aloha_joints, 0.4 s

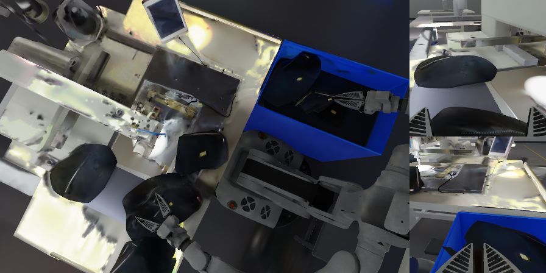R joints -156 11 75 -149 44 -21 56, 215 -431 144, 89 15 -44, 17 -99 0, 9. L joints 51 52 17 -79 -49 34 -15, 804 382 137, 90 -23 -38, -25 -97 1, 119. Camera 617 174 1462, 7 -14 -99, -91 -42 0
[0.895, 0.906, 0.302, -1.377, -0.850, 0.596, -0.261, 0.99, -2.731, 0.195, 1.304, -2.604, 0.767, -0.375, 0.977, 0.07]

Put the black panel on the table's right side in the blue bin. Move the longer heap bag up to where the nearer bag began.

[0.915, 0.956, 0.253, -1.440, -0.894, 0.648, -0.252, 1.00, -2.738, 0.241, 1.273, -2.540, 0.705, -0.281, 1.057, 0.00]
